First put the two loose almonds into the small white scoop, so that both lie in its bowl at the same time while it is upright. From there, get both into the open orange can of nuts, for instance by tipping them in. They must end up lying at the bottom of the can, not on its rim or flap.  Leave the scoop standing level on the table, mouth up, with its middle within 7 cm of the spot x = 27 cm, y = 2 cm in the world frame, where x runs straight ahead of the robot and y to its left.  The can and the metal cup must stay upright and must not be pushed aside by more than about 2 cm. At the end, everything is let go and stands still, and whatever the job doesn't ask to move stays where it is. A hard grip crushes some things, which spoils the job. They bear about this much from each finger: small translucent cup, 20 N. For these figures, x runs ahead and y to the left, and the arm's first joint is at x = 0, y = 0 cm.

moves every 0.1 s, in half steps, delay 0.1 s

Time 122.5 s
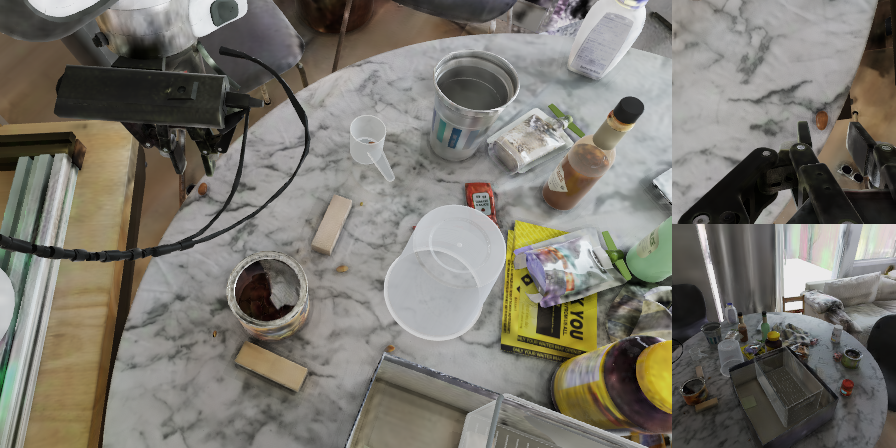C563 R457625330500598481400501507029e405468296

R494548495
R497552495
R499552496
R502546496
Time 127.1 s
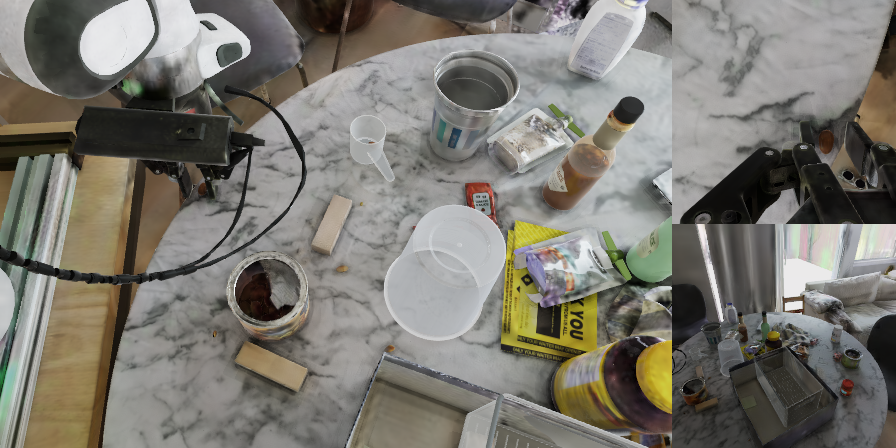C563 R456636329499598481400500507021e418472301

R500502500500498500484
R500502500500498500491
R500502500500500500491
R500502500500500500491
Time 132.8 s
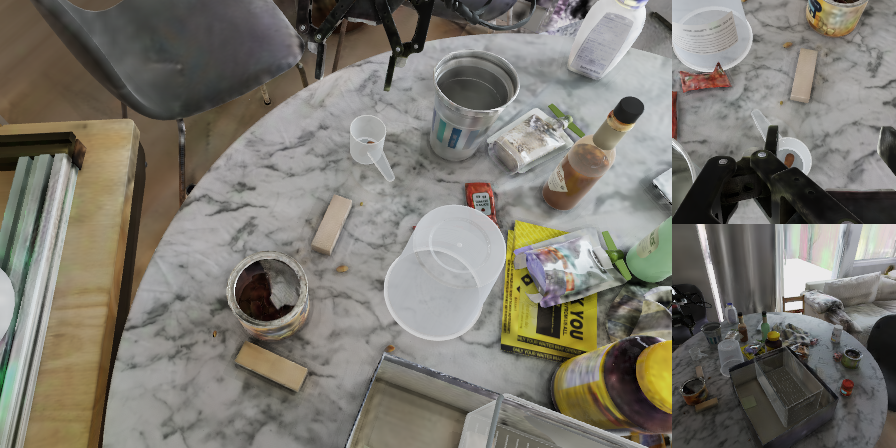C563 R503607346487572432401496515070e439492322

R545552505432468494500
R544550501443472491500
R543544502462480490500
R540538501474486491500
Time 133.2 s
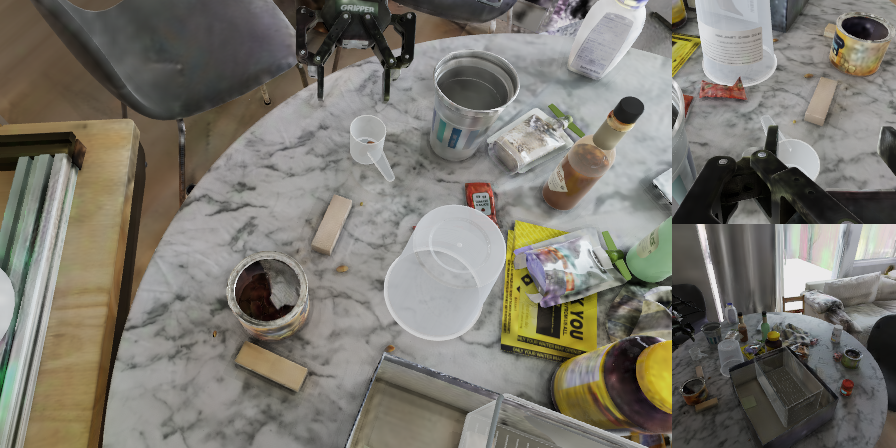C563 R504615346499545411400495499070e444509337

R537520501486492490500
R536504499490494490500
R533496502493494490500
R530494501496494491500
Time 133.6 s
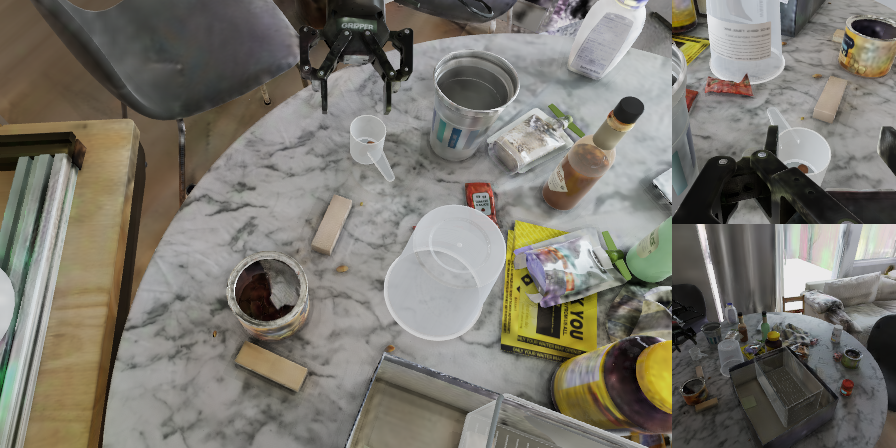C563 R506619346501539408400496497070e445516341

R527496501496494491500
R526498499494494492500
R519502499495494493500
R512504499497496495500
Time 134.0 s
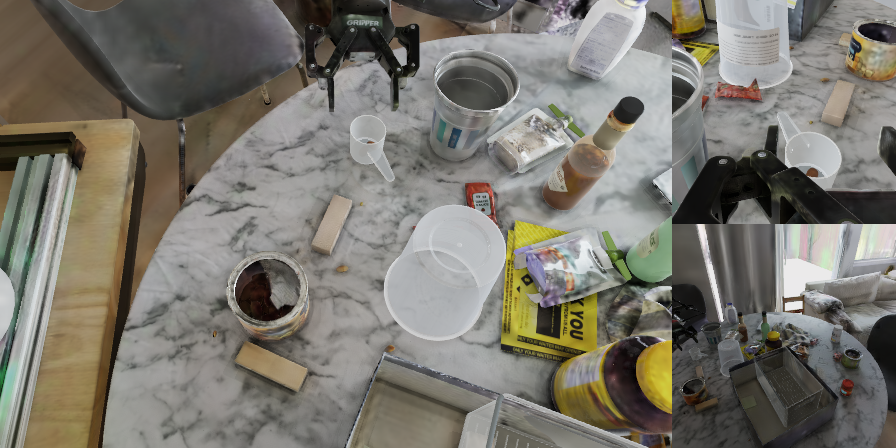C563 R508618346504538408400498495070e444516341

R506504501
hold
hold
hold
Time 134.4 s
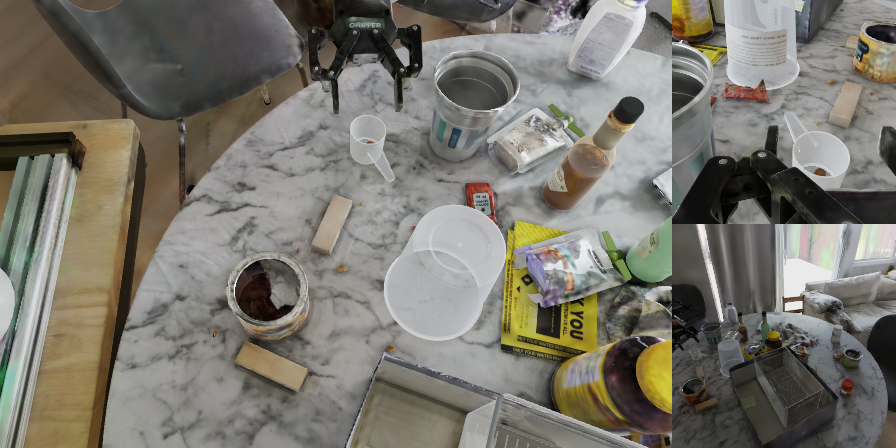C563 R509618347506537407400499493070e444517342

hold
hold
hold
R498510497
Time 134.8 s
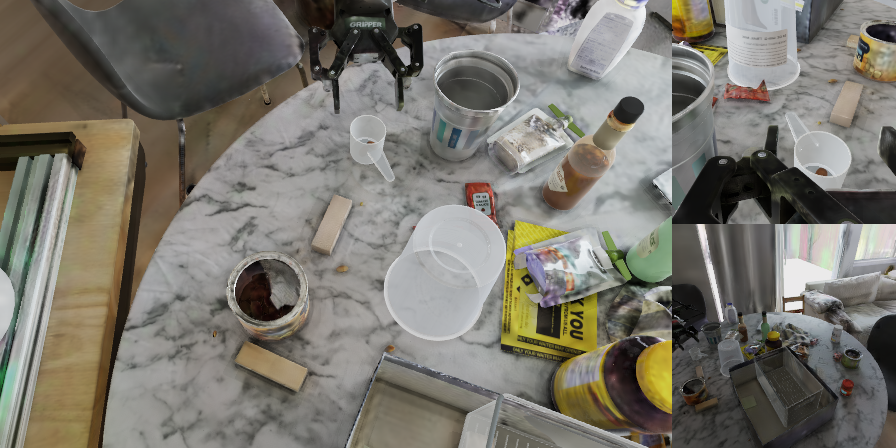C563 R509618347506537407400500494070e444517342

R499518496
R501530492
R502542489
R505544489
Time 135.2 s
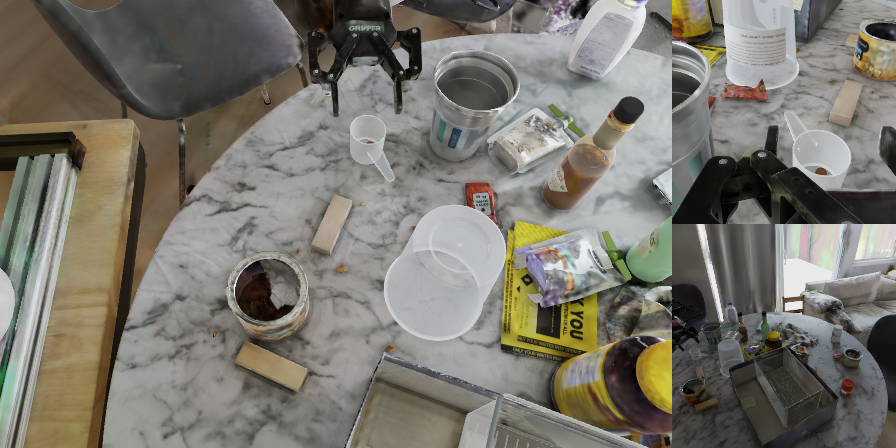C563 R509620346505536407400500494070e445518343

R506546491
R507538495
R508532497
R507522500507500500500
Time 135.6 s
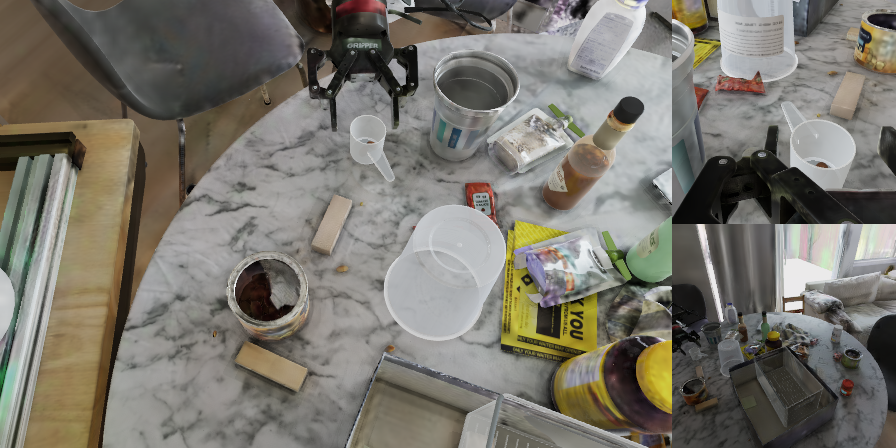C563 R508625344505535406400500494070e445521343

R508516501507500500500
R508512501507500500500
R507512503
R506512501
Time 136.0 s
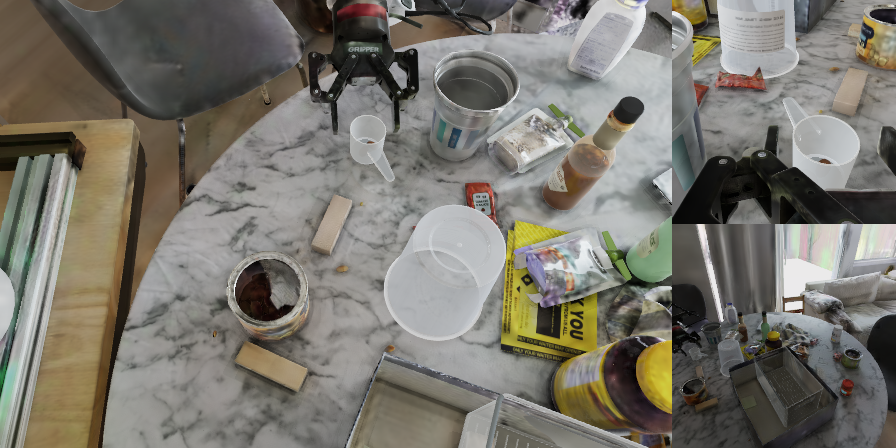C563 R509626344505536407400500494070e446521343

R504512502
R503508500
R500506500
R497504500
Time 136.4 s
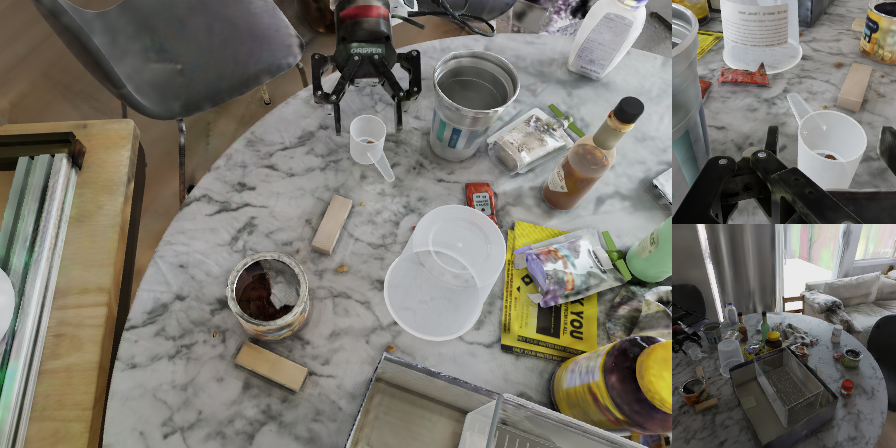C563 R510627344505537407400500494070e446521343

R496502501
R496500501
R494500499
R494500499
R496500498
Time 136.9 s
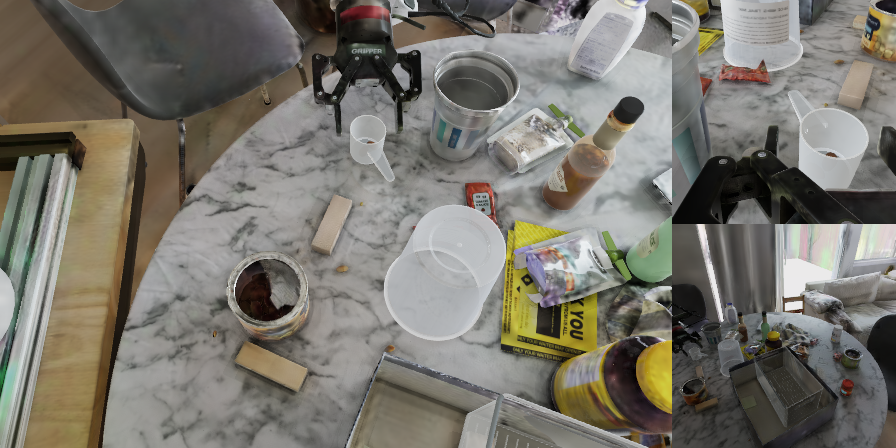C563 R510627344505538408400500494070e446521343

R496500498
R498498497
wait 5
R498498501500500500476
R498498501500500500476
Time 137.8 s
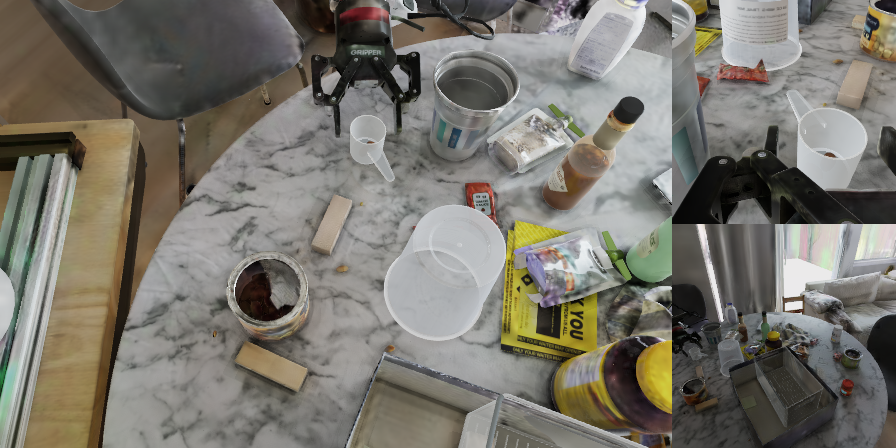C563 R510627344505538408400500494068e446521342

R498498501500500500479
R500498500500500500489
hold
hold
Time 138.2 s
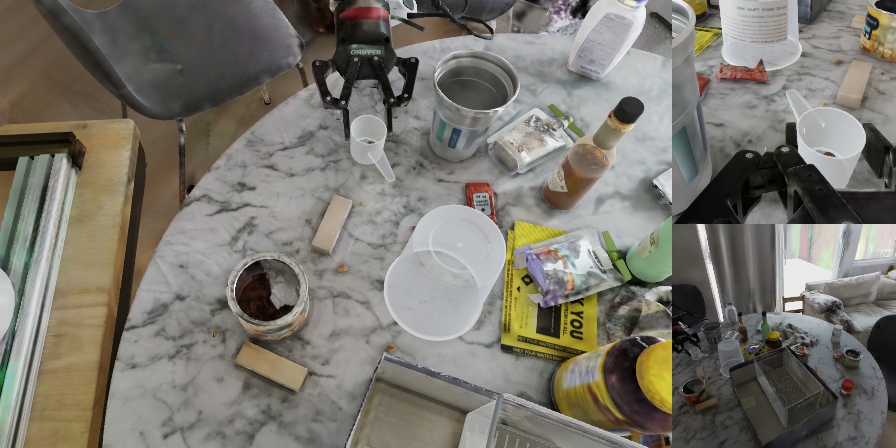C563 R510627344505538408400500494046e446521342

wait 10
R499478498
R499458498
R492432479500504486500
R484412460503508473500
R468412420507514451500
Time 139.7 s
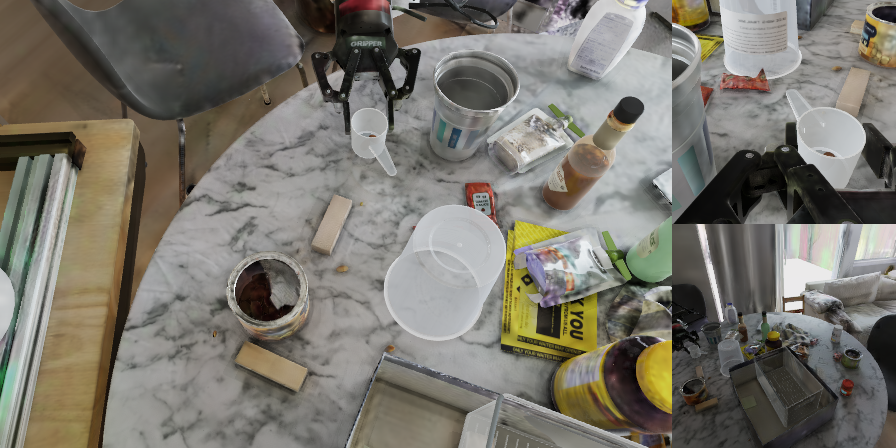C563 R509623344506539408400503495046e445516341

R456420387513518435500
R445444358517518423500
R438460341521520417500
R433472334522520416500
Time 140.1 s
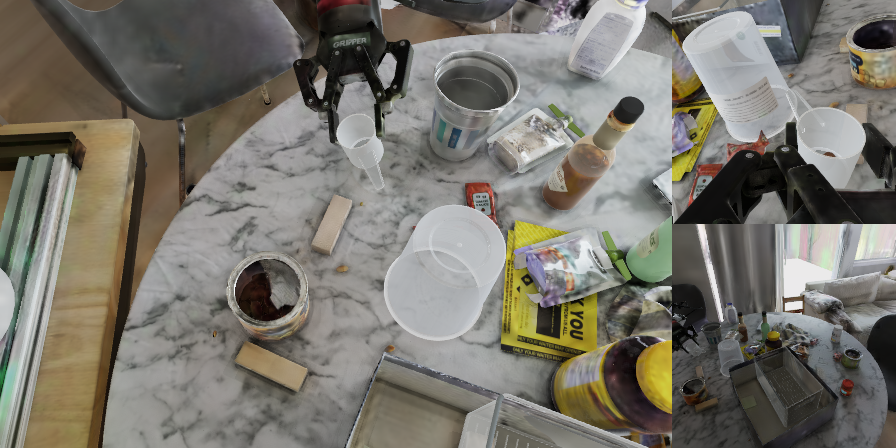C563 R505612330508541409407536508046e439499333

R431476338527522416500
R437476349527522423500
R439476360527520427500
R452478382523516442500
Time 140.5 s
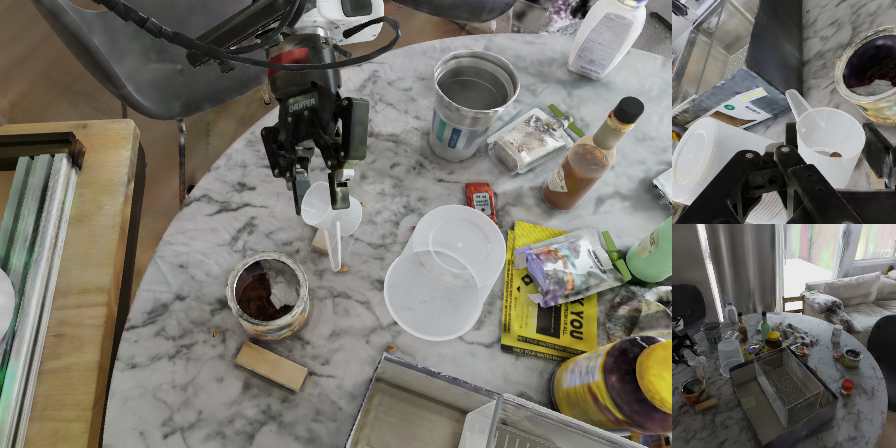C563 R495610306514545412432569524046e430483320

R460480401521512454500
R475482429516506467500
R488484448513502476500
R501486473508500487500
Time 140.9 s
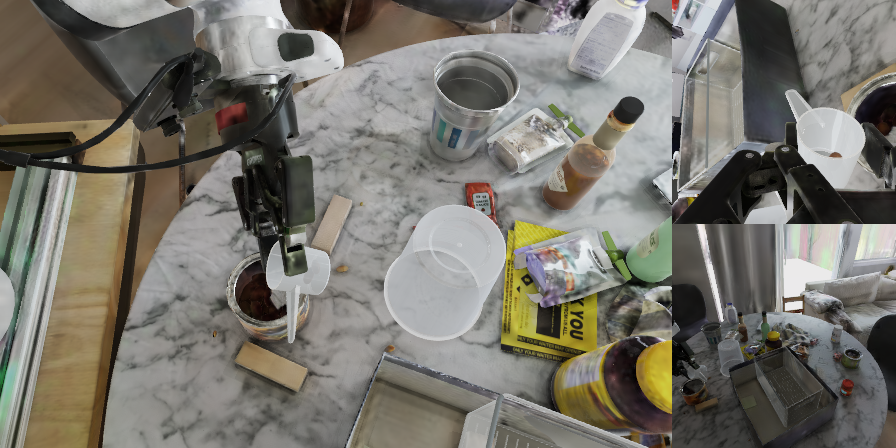C563 R487609290518548414451580535046e423475309

R512488489504498492500
R519490499504496495500
R524492503502496496500
R524494503
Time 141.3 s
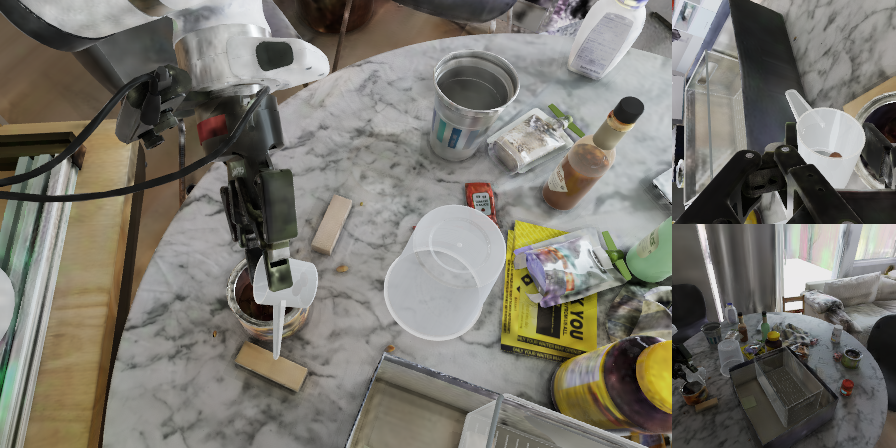C563 R485608287519550415454581537046e420473305

R524494503
R521494502
R517494503
R512496504
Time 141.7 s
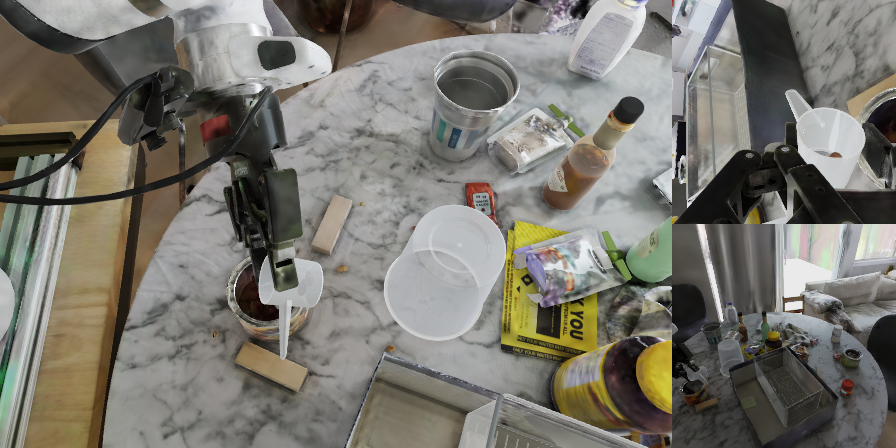C563 R486607287520550416455581537046e419473305

R509498503
R505500504
hold
hold
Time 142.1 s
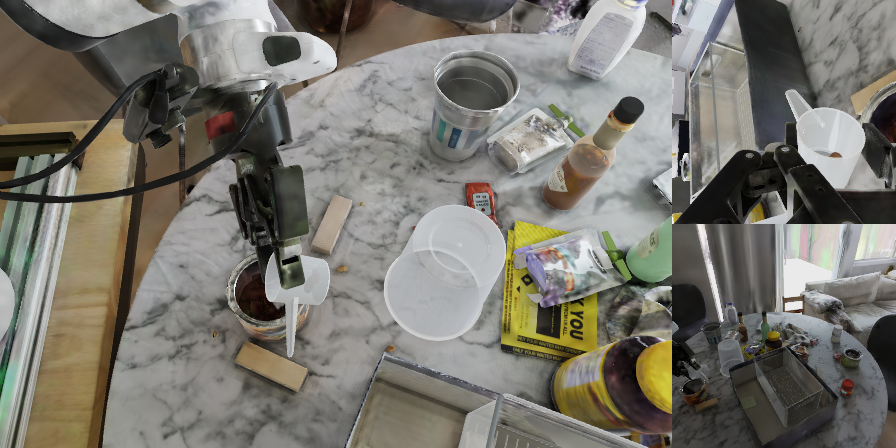C563 R488607287521550416455581538046e419473305

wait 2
R497508500502508489500
R496512498504516475500
R491520497512530450500
R488528496516542433500
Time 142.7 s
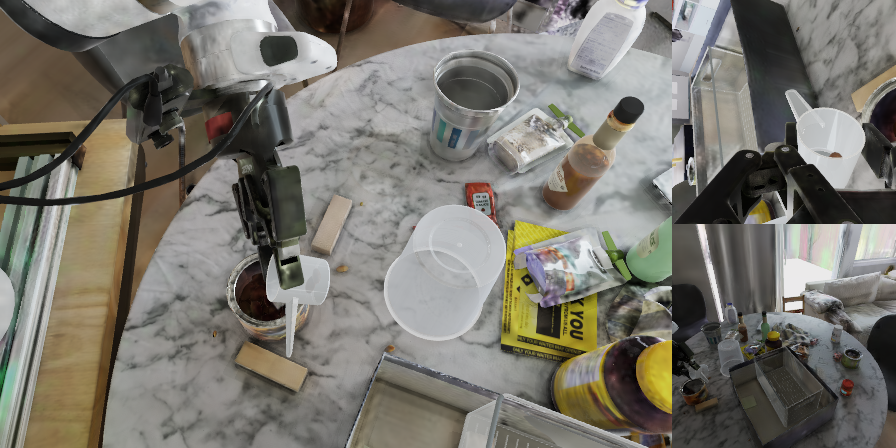C563 R488607287521550416463583541046e420473305

R483528497519548419500
R481528497520554410500
R479522498520552410500
R478516500520550413500
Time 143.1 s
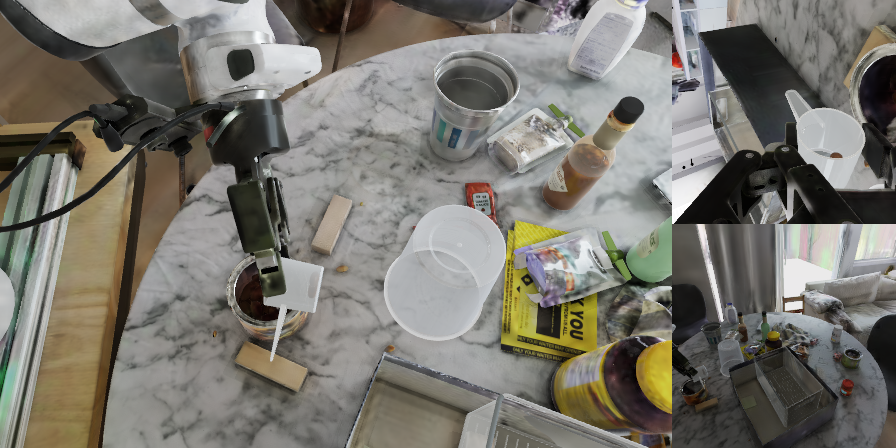C563 R486610287520550416509584553046e421474307

R478512500518546421500
R478512500519542429500
R480512499515536438500
R480512499514532446500
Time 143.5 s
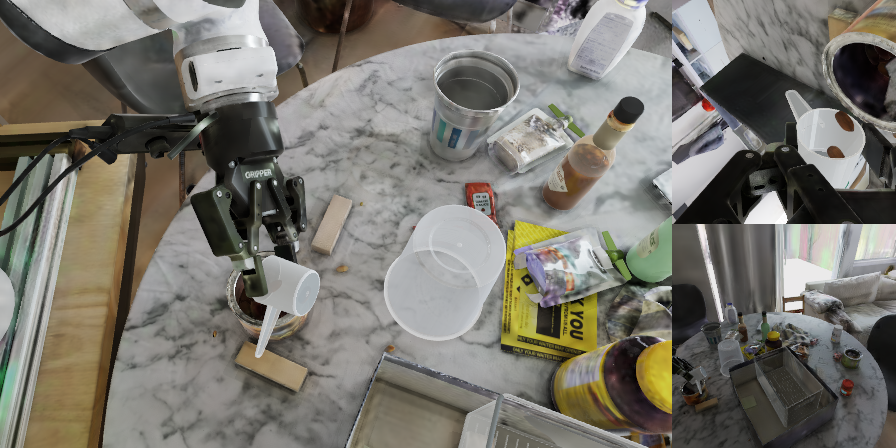C563 R485611288521550416552567553046e422475308

R482510498512526458500
R484508499509522464500
R484508499506514477500
R486508498504508488500
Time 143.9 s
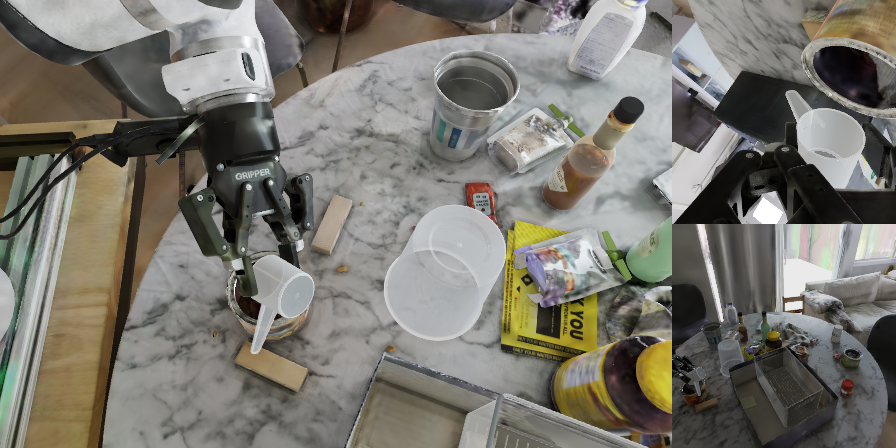C563 R484612288522550416572550549046e422475308

R485508496501506494500
R485506496
R485506496
R485506496
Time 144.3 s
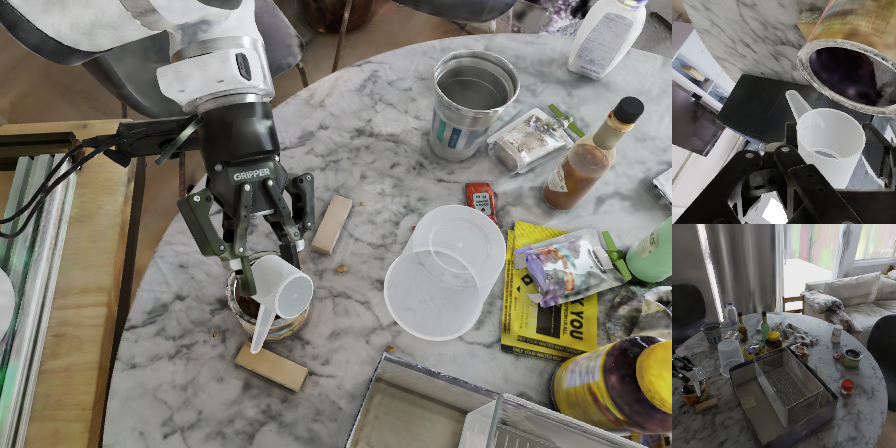C563 R484612288522550416574547547046e422475308

R486506498
R489504498
R493502500
R496502501
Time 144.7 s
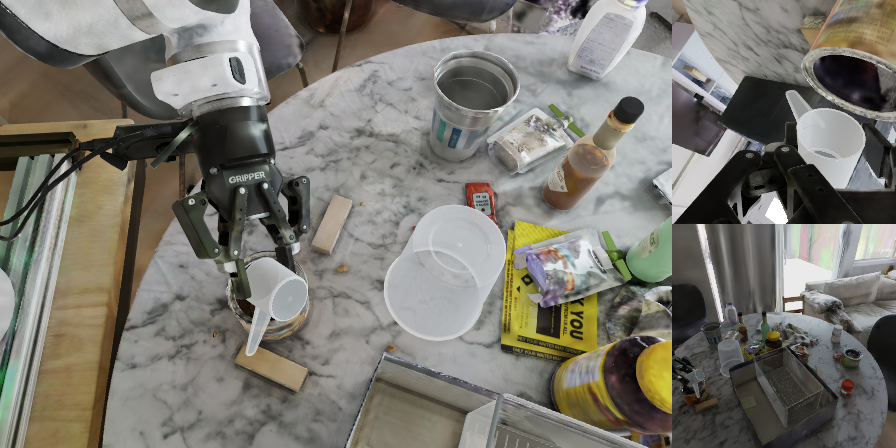C563 R483613288522550416575547547046e422475309

hold
hold
hold
hold
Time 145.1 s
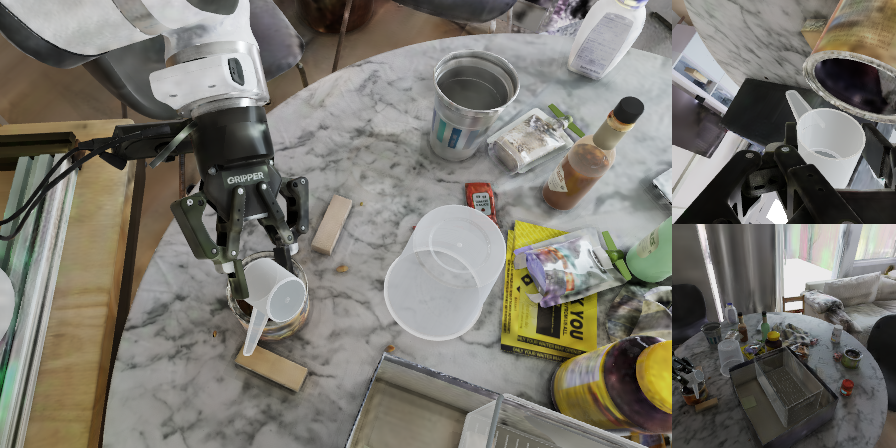C563 R482613288521550416575547546046e422475309

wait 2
R498486501496490515500
R497476502490480531500
R485466506481466557500
R474456508475454576500
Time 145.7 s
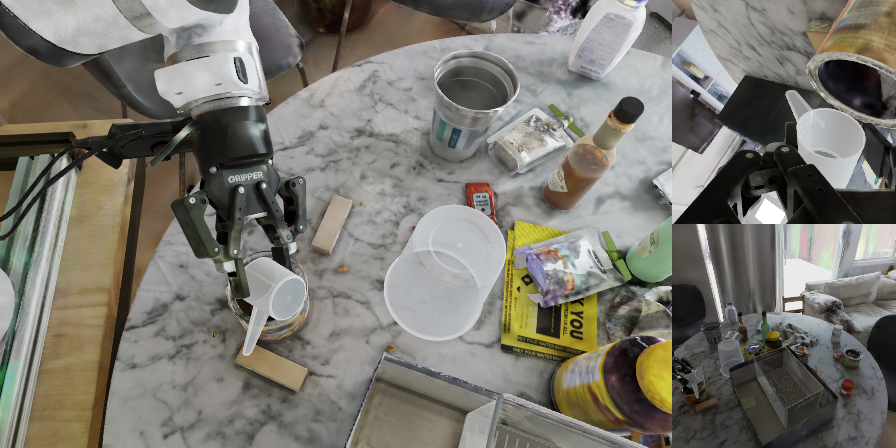C563 R482613288521550416568554549046e421475309

R454454515469444595500
R437454522464438606500
R427460524463436611500
R424464524461436612500
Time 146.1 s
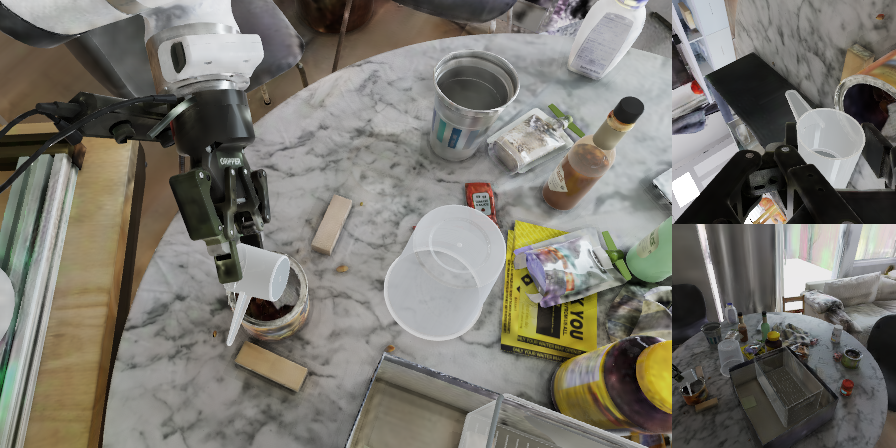C563 R476610291520548415520583552046e418473308

R434472517460438611500
R445478512462440610500
R457486508463444604500
R466490507464448598500
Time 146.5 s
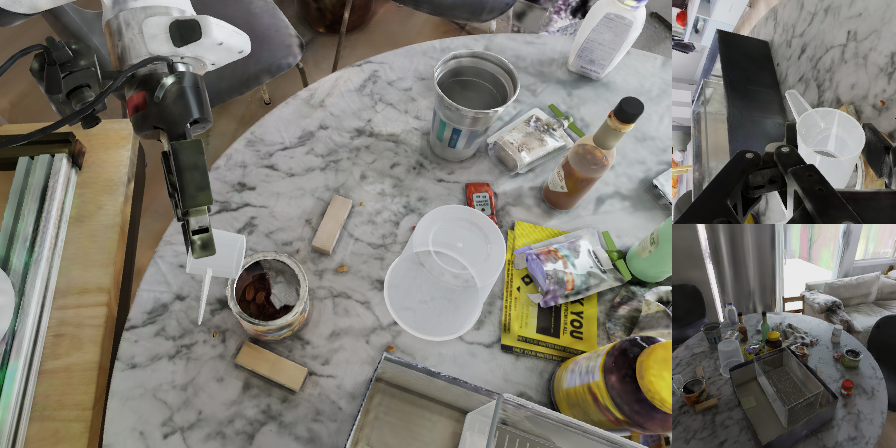C563 R466609295521545413456583533046e415473309

R470498506465452593500
R475504506466456587500
R477512506467460582500
R482516505469462578500
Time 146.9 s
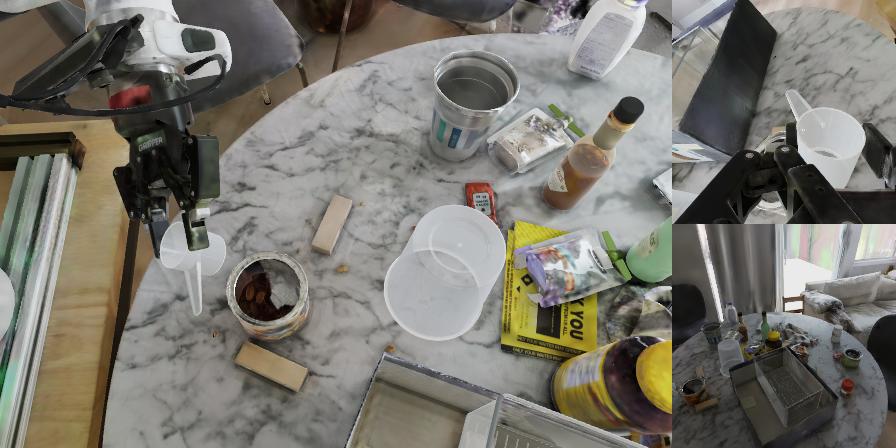C563 R461611296522543412416555506046e416474312

R486522507471466571500
R490526510472468565500
R494534512475472559500
R496542512478476552500
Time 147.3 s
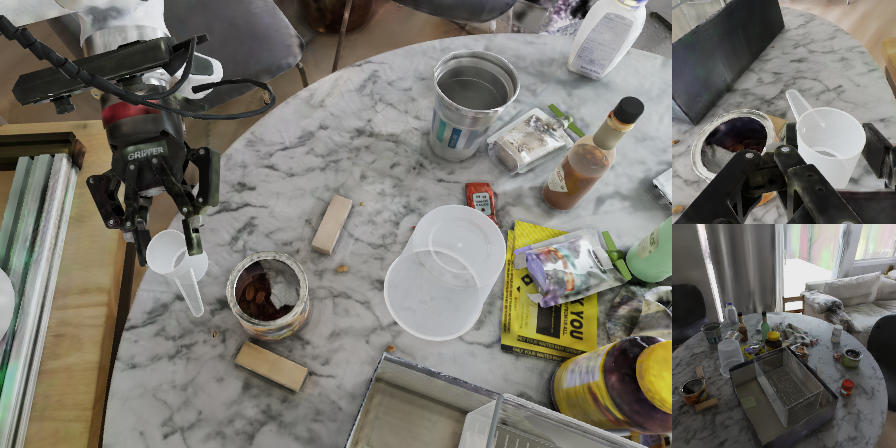C563 R458615296522540411403520485046e419477317

R502548513484484536500
R506554513490490521500
R509552513495494511500
R512550511496496505500
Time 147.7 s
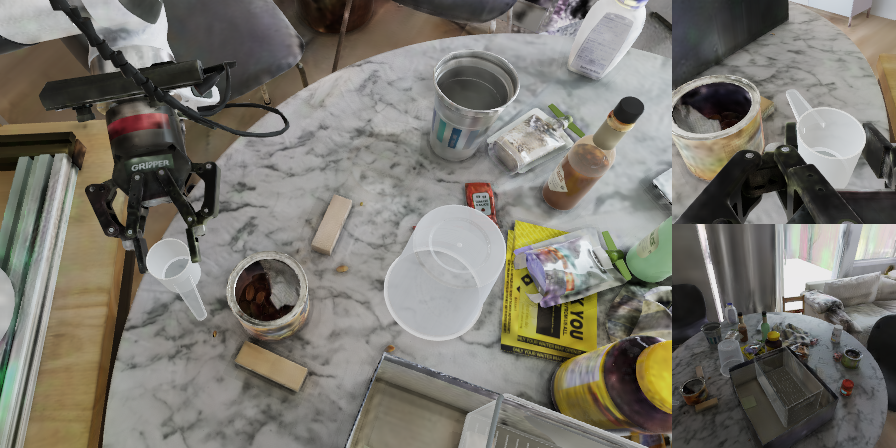C563 R456621296522537410403502477046e423482323

R514540510
R517534510
R518522509
R519514506
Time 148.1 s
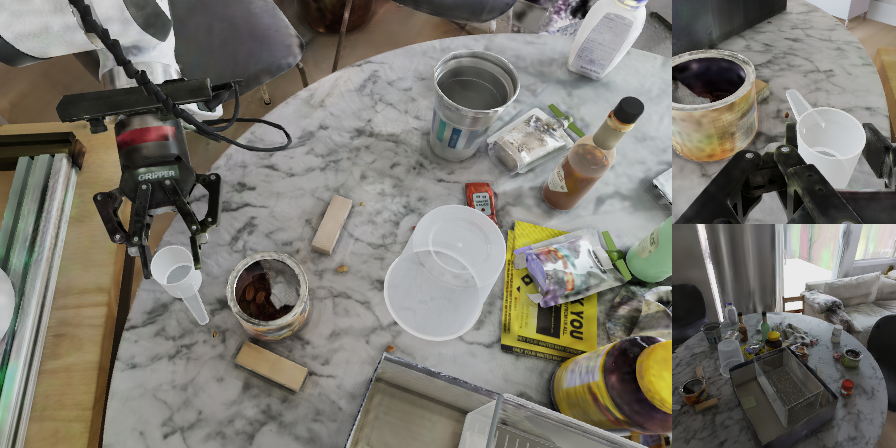C563 R455626297521536409403498477046e427486327

R519508506502496496500
R519506506502496496500
R519506506502496496500
R519504506502496496500
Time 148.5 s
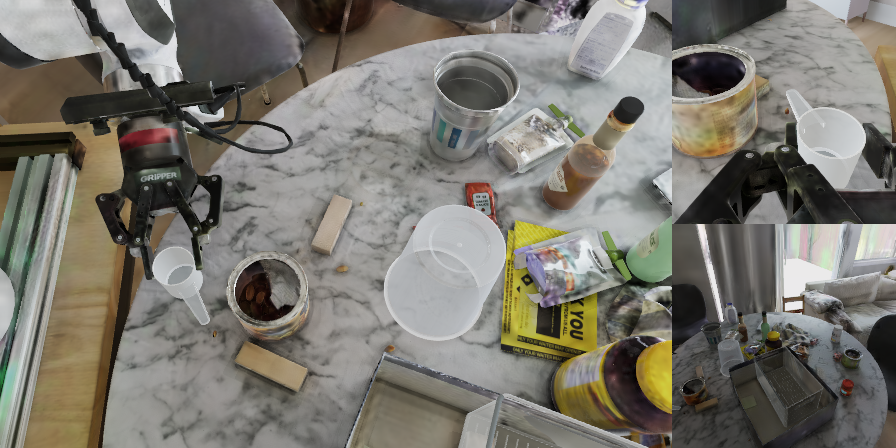C563 R455627297521536409403498477046e428487328

R515504504
R508504504
R502504503
R500502503
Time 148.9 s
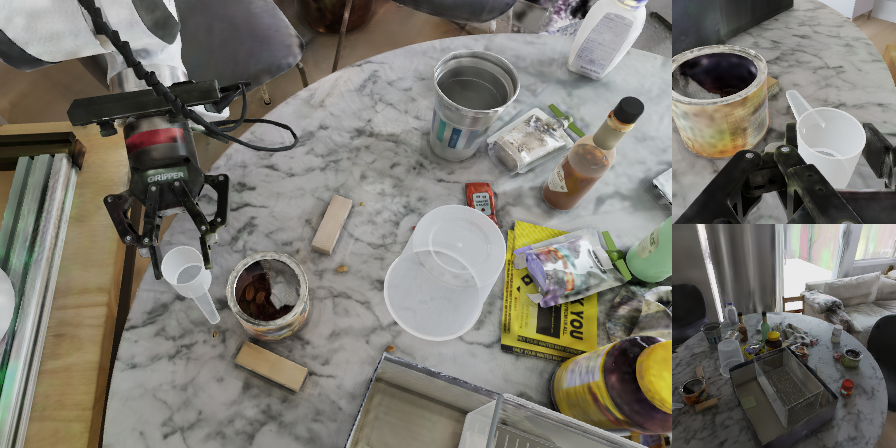C563 R458627297522537410403500476046e429487328

hold
hold
hold
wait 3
R500502500500500500514
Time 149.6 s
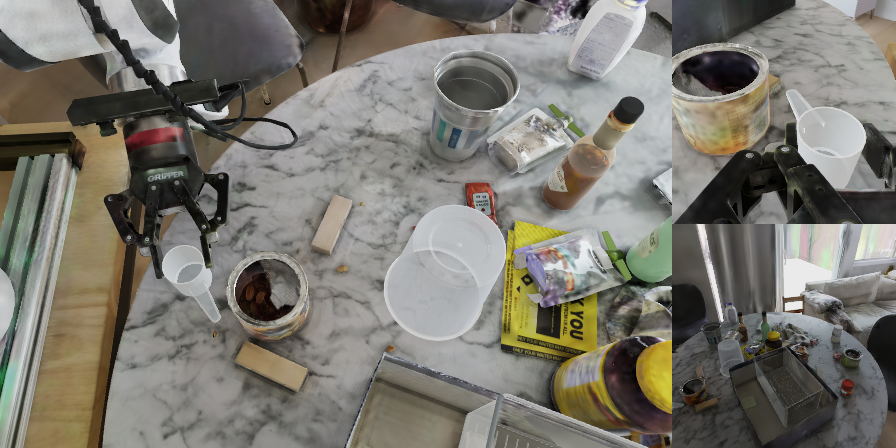C563 R458628298523537410403500475046e429487328

R500500500500500500514
R500500500500500500512
hold
R502496499
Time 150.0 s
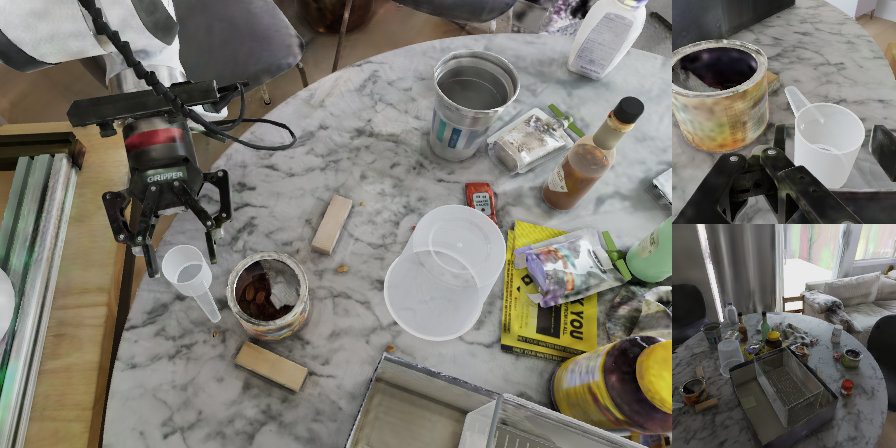C563 R457628298523537410403500475060e429487328

R502496499
R502494499
R502494499
R502494499
R502496499
R502496499
R500476503
R499456508
R495428518
R487404526
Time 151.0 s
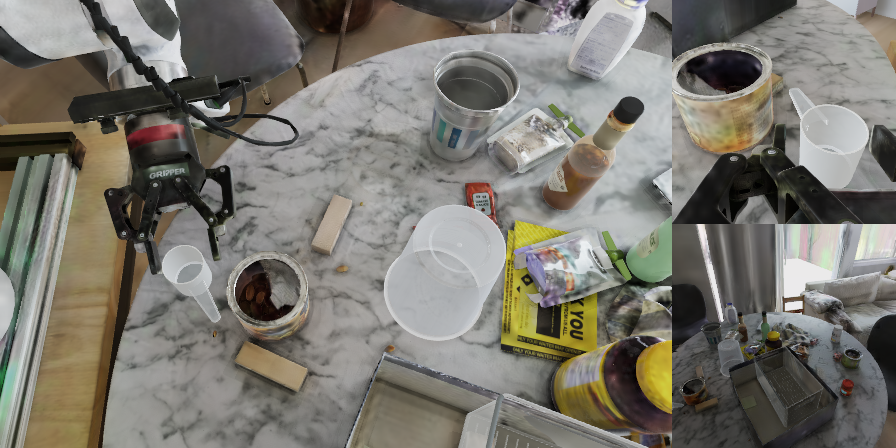C563 R459626299524537410403501475060e428486327

R475390537
R466384543
R467400537
R468418527
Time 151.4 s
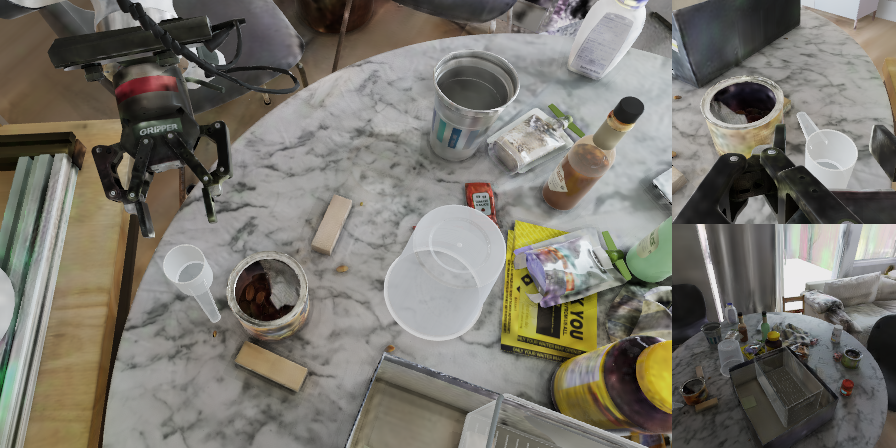C563 R459613305524537410403503475060e421479321

R472448512497500507500
R473470499497502507500
R474486494496502508500
R475492493496502508500
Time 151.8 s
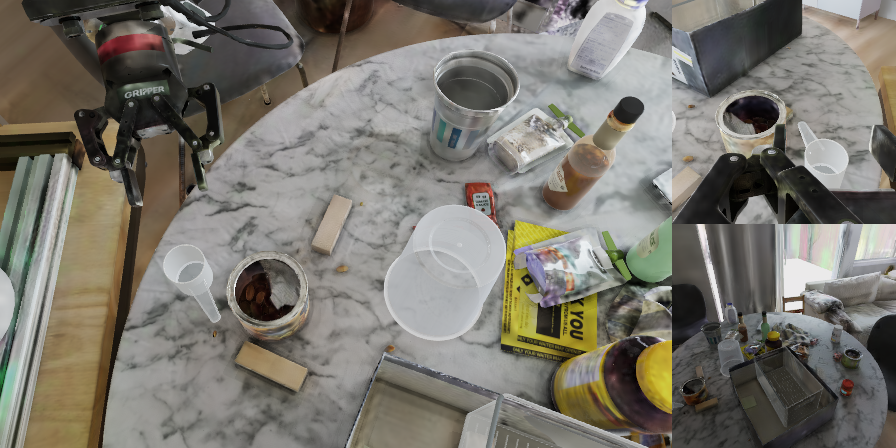C563 R458606309525538411403503474060e415475316

R475492493495502506500
R477492494496502505500
R482492498
R487494499
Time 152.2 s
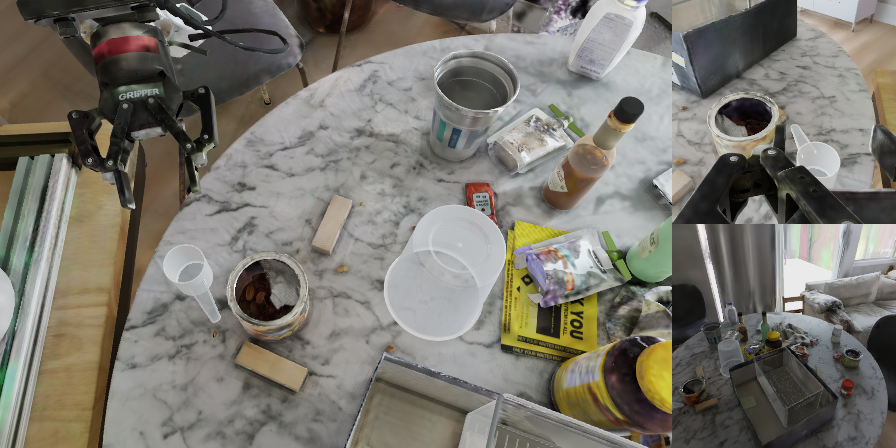C563 R456606308524537410403501475060e415475316

R493494500
R497496500
hold
hold
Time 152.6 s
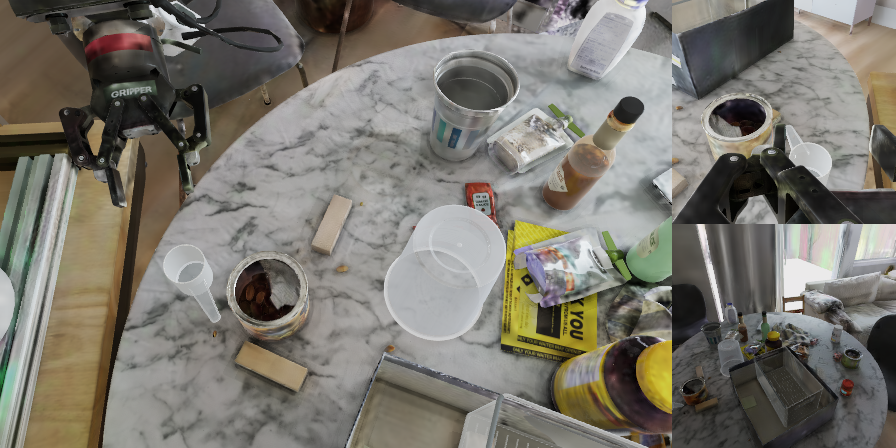C563 R455605308523537410403500475060e414475316

hold
hold
hold
hold
